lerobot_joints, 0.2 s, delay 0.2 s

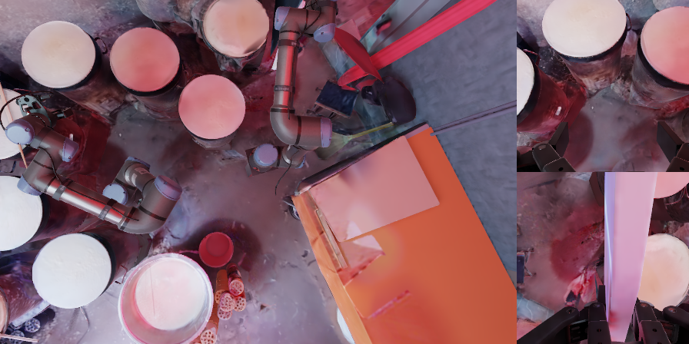R joints -109 -96 -67 -103 102 198, 483 -632 1223, 14 17 -98, 58 78 22, 22. L joints -45 -53 -111 -83 70 41, 373 446 1196, 50 2 -86, 0 -100 -3, 87. Camera -156 -142 2408, 5 -12 -99, -28 -96 10
{"right_j1.pos": -109.1, "right_j2.pos": -95.8, "right_j3.pos": -67.1, "right_j4.pos": -103.0, "right_j5.pos": 101.9, "right_j6.pos": 197.5, "right_grip.pos": 25, "left_j1.pos": -45.0, "left_j2.pos": -52.6, "left_j3.pos": -110.6, "left_j4.pos": -83.5, "left_j5.pos": 70.3, "left_j6.pos": 40.7, "left_grip.pos": 99}

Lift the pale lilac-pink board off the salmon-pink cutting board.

{"right_j1.pos": -101.5, "right_j2.pos": -88.7, "right_j3.pos": -83.9, "right_j4.pos": -78.4, "right_j5.pos": 115.4, "right_j6.pos": 217.2, "right_grip.pos": 0, "left_j1.pos": -45.0, "left_j2.pos": -52.6, "left_j3.pos": -110.6, "left_j4.pos": -83.5, "left_j5.pos": 70.3, "left_j6.pos": 40.7, "left_grip.pos": 99}
